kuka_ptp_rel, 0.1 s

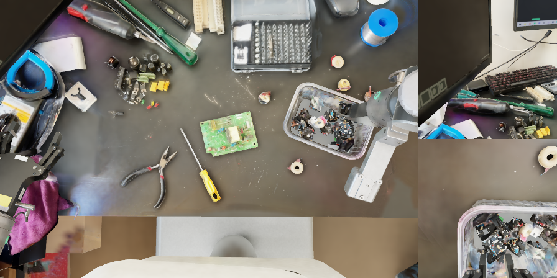R joints 96 65 -128 -121 -27 -9 52, 311 -220 49, 14 8 -99, 30 95 12, 22. L joints 76 26 -29 -126 -35 -17 -19, 261 332 155, 93 -24 -27, -25 -97 -1, 70. Camera 152 -4 855, 15 6 -99, 1 -100 -6

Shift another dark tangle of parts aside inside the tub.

R: PTP_REL {A1 -0.70, A2 0.45, A3 1.00, A4 -0.14, A5 -0.42, A6 -0.30, A7 0.32}
R: GRIP(33.6)
